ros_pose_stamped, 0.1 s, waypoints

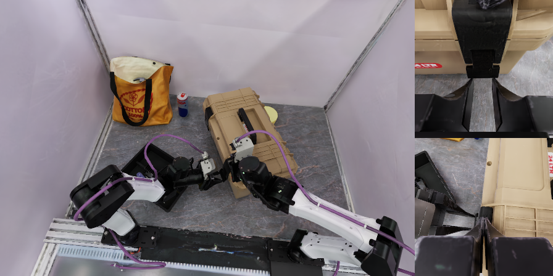R 241 -42 220, 79 43 -43, 48 -88 -1, 0. L 231 -4 113, 35 -90 -24, -93 -37 1, 26. Camera -144 30 953, 55 3 -84, 9 -100 3
right_pose: {position: {x: 0.2410, y: -0.0415, z: 0.2198}, orientation: {x: -0.822, y: -0.206, z: -0.514, w: 0.135}}
right_gripper: {position: 0.0000}
left_pose: {position: {x: 0.2306, y: -0.0039, z: 0.1135}, orientation: {x: 0.652, y: -0.441, z: 0.508, w: 0.350}}
left_gripper: {position: 0.0261}

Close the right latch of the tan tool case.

right_pose: {position: {x: 0.2387, y: -0.0447, z: 0.2103}, orientation: {x: -0.828, y: -0.214, z: -0.503, w: 0.124}}
left_pose: {position: {x: 0.2365, y: -0.0127, z: 0.1156}, orientation: {x: 0.650, y: -0.430, z: 0.519, w: 0.350}}
left_gripper: {position: 0.0264}
